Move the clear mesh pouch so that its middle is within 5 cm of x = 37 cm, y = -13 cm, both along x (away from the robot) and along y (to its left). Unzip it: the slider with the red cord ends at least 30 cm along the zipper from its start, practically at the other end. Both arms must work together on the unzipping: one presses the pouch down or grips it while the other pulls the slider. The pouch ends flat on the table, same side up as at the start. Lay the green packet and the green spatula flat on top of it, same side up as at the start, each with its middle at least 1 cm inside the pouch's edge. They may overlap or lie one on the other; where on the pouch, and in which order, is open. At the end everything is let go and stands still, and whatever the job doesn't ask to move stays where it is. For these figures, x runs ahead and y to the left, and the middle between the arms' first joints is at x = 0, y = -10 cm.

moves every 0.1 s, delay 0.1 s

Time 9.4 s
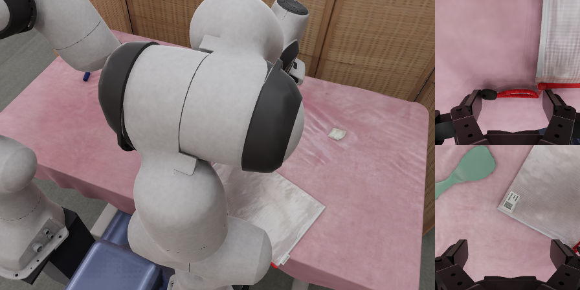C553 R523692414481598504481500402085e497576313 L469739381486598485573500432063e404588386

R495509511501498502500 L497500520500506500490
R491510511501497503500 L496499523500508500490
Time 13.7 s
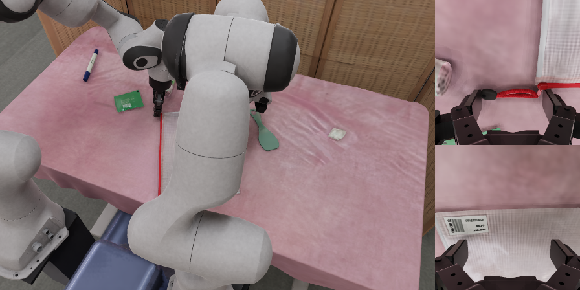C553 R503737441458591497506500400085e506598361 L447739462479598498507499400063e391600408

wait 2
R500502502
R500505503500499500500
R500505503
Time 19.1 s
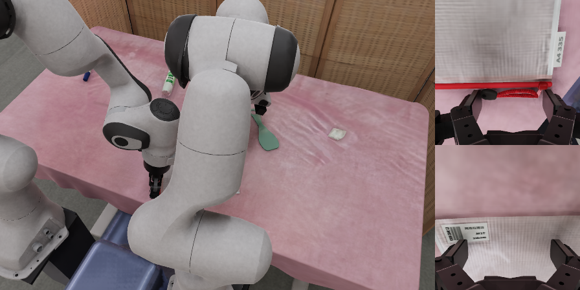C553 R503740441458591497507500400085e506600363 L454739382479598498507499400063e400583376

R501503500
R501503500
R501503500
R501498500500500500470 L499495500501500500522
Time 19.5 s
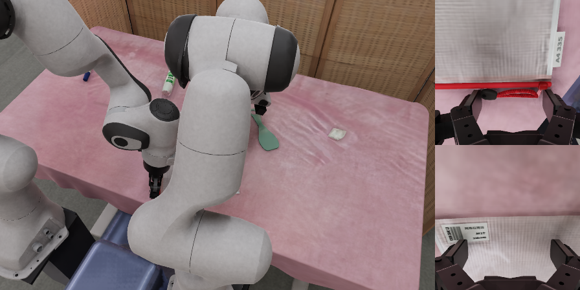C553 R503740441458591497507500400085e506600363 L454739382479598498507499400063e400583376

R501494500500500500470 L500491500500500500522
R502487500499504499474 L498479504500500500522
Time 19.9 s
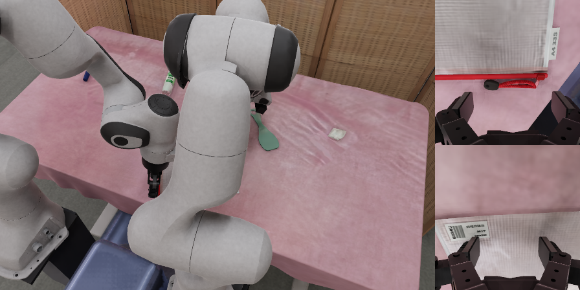C553 R503737442458591498503499400058e506598361 L453734383479598498509499400083e397580366

R507486499497512496500 L490483526502499498500
R507492499497510496500 L491491526
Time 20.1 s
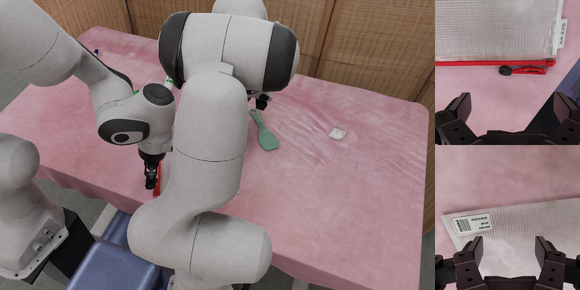C553 R504732442460592500495498400055e505596358 L451728387480598500510502400085e395578355

R509494501497510496500 L491495529500499498500
R511492502497512496500 L491497530501498498500
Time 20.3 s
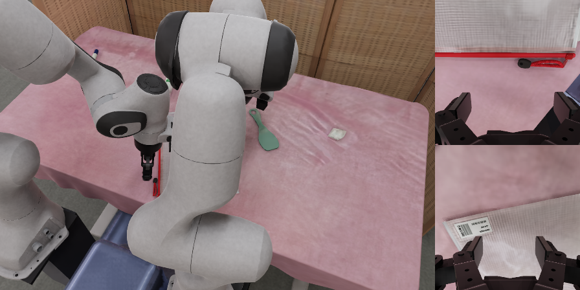C553 R506731442463593501487496401055e504594357 L449727392481598499511501401085e394578353

R511493501498510496500 L491499529502499498500
R512495500498510496500 L490500531501499498500
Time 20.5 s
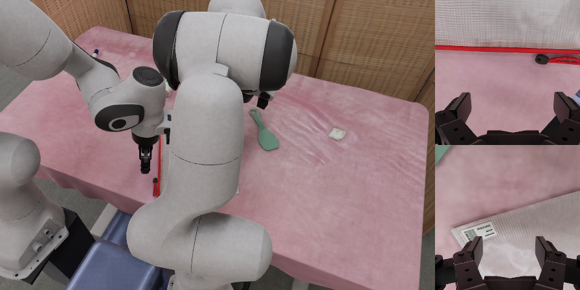C553 R508730443466594503478495403055e503594356 L446726398482598500514502401085e394578354

R513496502497512496500 L490500530501499498500
R512496501497510497500 L491499530501500498500
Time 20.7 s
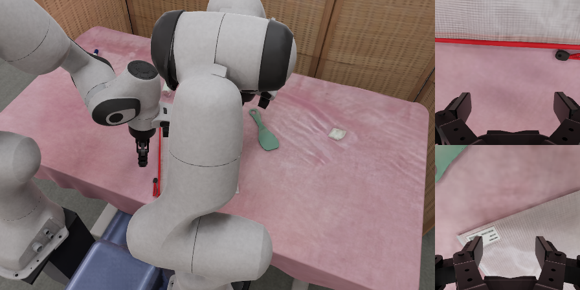C553 R511729443468595504470494405055e503593355 L444726404484599501516503401085e393578356

R512496502498510496500 L491500531501500498500
R513496502498512496500 L491500531502499498500
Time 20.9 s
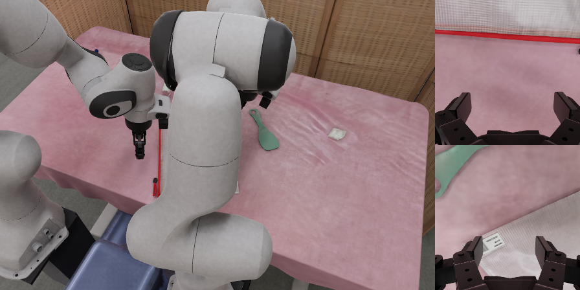C553 R513728443471595505463493408055e502593355 L441726410485599501517504401085e392578358

R512498501497510496500 L491500530502499498500
R512498501497510497500 L491500531501499498500
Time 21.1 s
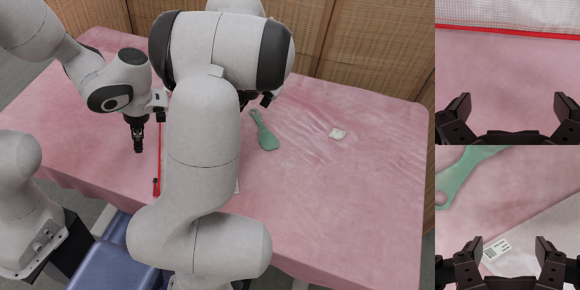C553 R516727444474596506455493411055e502592355 L438726417486599502519505402085e392578361

R514498502497512496500 L492500531501499497500
R513498502498510496500 L491500532501499498500
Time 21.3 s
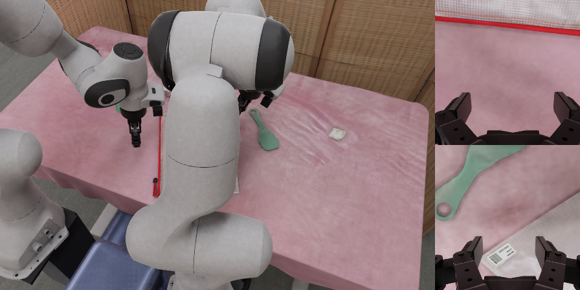C553 R518727444476597506447492415055e502592355 L436726422488599503521505402085e391578364

R512499502497510496500 L489501531501499498500
R514499503497512496500 L491500532502499498500
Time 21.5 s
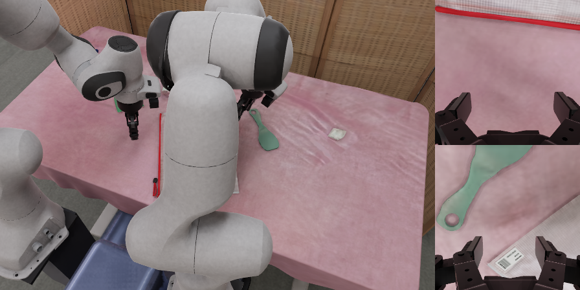C553 R521727444479598506441492420055e501592355 L434726429489599503522506403085e389579368

R514500503497510496500 L491499531
R513501503498510496500 L489501530501499498500
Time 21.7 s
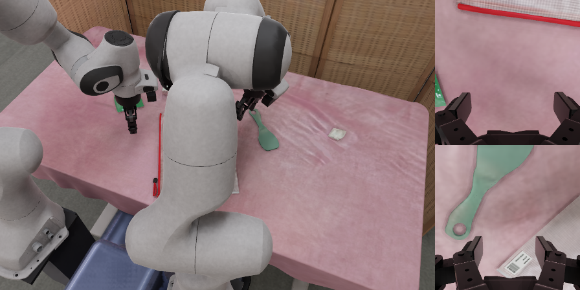C553 R524727445483598506434492425055e501593355 L431726435490599505524507403085e388579371

R513501502497512496500 L490501532501498498500
R513500502498510496500 L490500532502499498500
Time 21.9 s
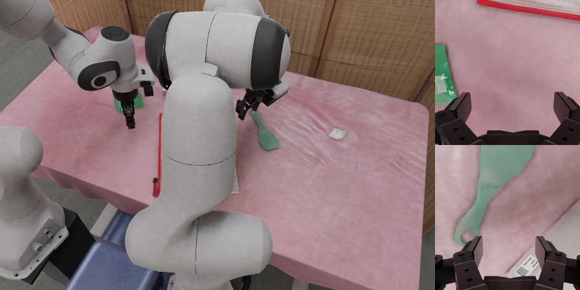C553 R527727445486599505426493433055e500593356 L428726442492600505527507404085e386580376

R513501503497510496500 L490501532502500499500
R514503503497512496500 L491500532502499498500
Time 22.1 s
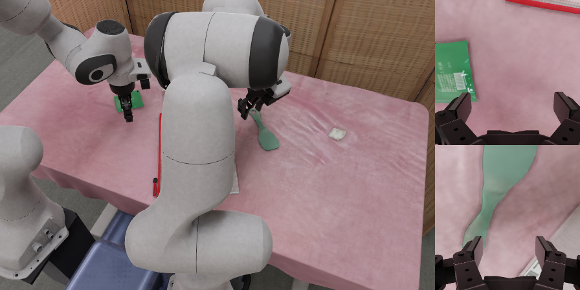C553 R529727445488599505422494437055e500593356 L426726447493600506528508404085e385581378

R512503503497510496500 L490500531
R511505502498510496500 L489504531501499498500
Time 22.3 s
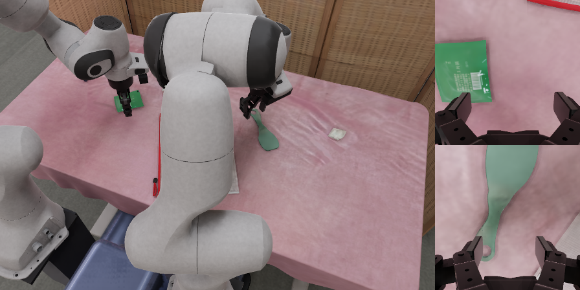C553 R532728446491600504417495444055e499594358 L424726453494600507530509405085e383582381

R511505502498511496500 L490506529501499498500
R510507502497510497500 L491506529502499498500
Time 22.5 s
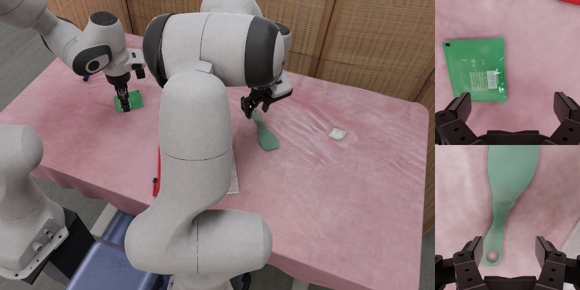C553 R534729446494600503413496451055e499595359 L422727458495600508531509405085e381583385

R506504502498506498500 L494504519
R504504502499504498500 L498508510
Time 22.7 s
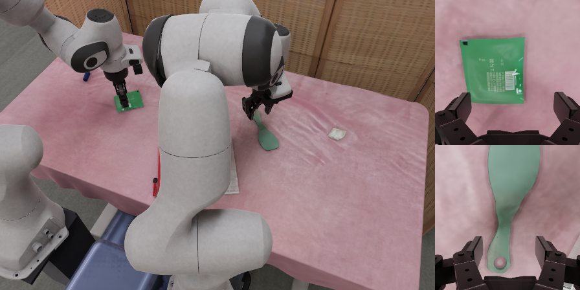C553 R536730446496600502410497457055e498597360 L419728464496600509533509406085e380585389

R503506500499504498500 L500511508
R502509500499504498500 L498514510
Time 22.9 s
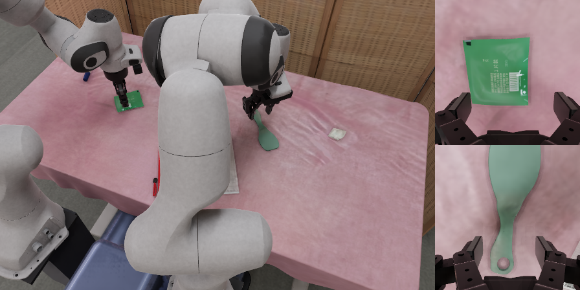C553 R536731446497600502409498459055e498597361 L419729465496600509533509406085e379586390

R502507501499504498500 L498511509501500500500
R502503502499503499500 L499507507
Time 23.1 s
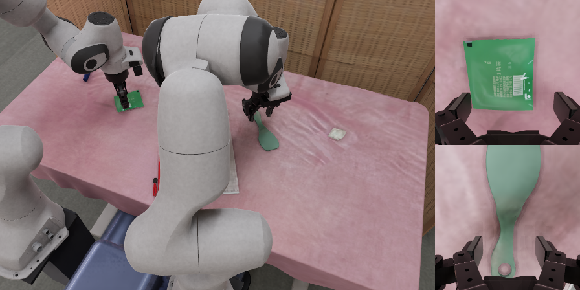C553 R536733446498600501408499462055e497598362 L419732466496600508533509406085e379587393

R502503501 L500506506
R502504501499502499500 L499507506
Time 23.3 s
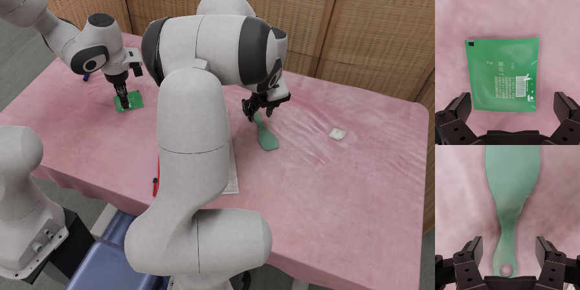C553 R536734446499600501407499463055e497599363 L419733467496600509533510406085e379588395

R502504501499503499500 L498508507
R502503502 L499507506501500499500
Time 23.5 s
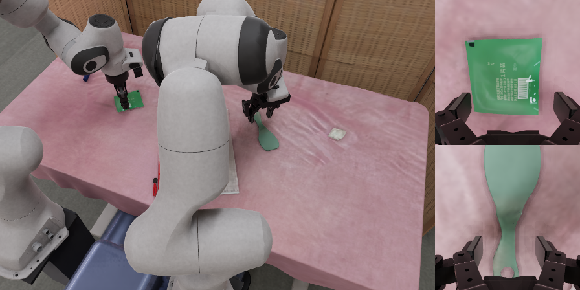C553 R537735446499600500406499466055e497600364 L418735467496600509533510406085e378589396

R502502501 L501504505
L500502503
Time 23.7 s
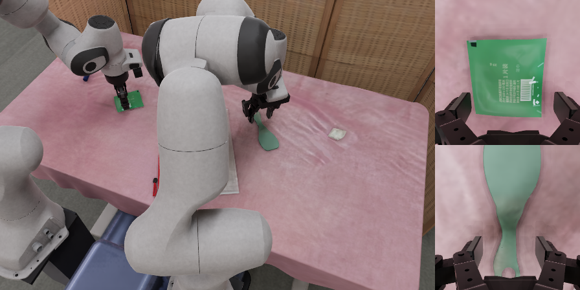C553 R537735446499600500406499466055e497600364 L418736468497600509534510407085e378590397

L500501503
L500501503
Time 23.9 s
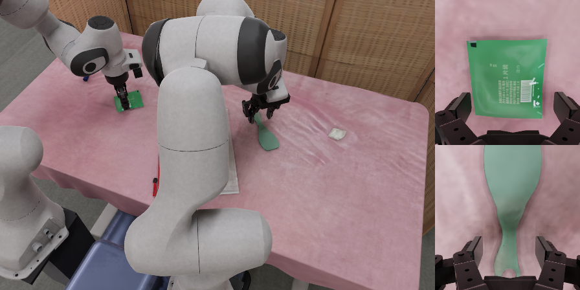C553 R537736446499600500406499466055e497600364 L418736468497600509534510407085e378590397

L500501503
L500501503
hold
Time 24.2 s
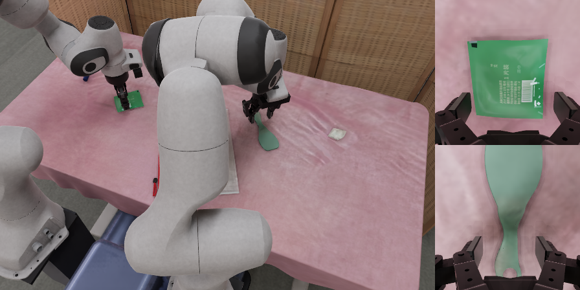C553 R537735446499600500406499466055e497600364 L418736468497599510534510406085e378590398

Le505500499
Le505499499
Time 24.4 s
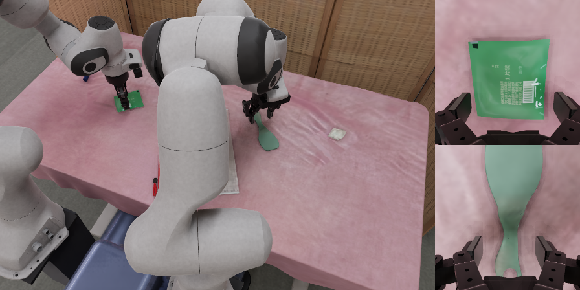C553 R537735447500600500406499466055e497600364 L418736469497599510534510406085e379590398

hold
hold
